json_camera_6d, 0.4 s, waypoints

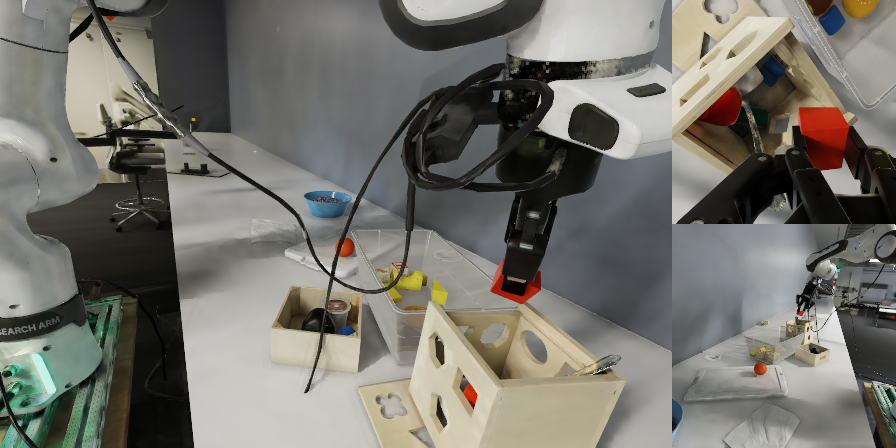R 195 52 363, 13 81 58, 49 -56 67, 32. Camera 374, 5 -94 -33
{"arm": {"position": [0.195, 0.052, 0.363], "rotation": [-0.861, -0.196, 0.470, 0.492, -0.556, 0.670], "gripper": 0.032}}

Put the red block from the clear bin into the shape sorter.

{"arm": {"position": [0.201, 0.124, 0.391], "rotation": [-0.833, -0.202, 0.515, 0.532, -0.546, 0.647], "gripper": 0.000}}
